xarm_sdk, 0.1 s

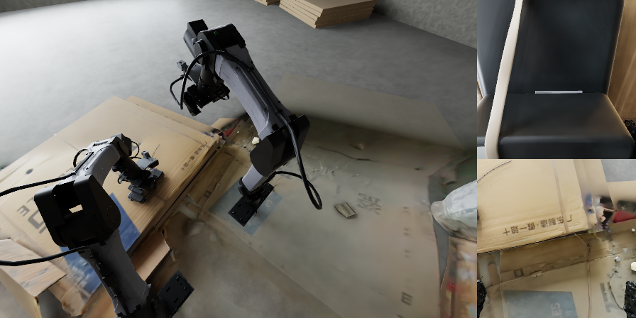R 272 -280 417, 47 -2 -88, -4 -100 0, 94. L 385 17 130, -2 1 -100, -95 -30 2, 94. Camera -120 1 795, 36 -42 -83, -76 -65 0
right.set_servo_cartesian([271.8, -280.2, 417.4, -180.0, -28.0, -2.3])
right.set_gripper_position(850)
left.set_servo_cartesian([384.8, 17.1, 129.6, 178.8, 0.9, -72.4])
left.set_gripper_position(850)

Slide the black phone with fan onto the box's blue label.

left.set_servo_cartesian([387.7, 17.3, 122.9, 179.3, 0.3, -71.1])
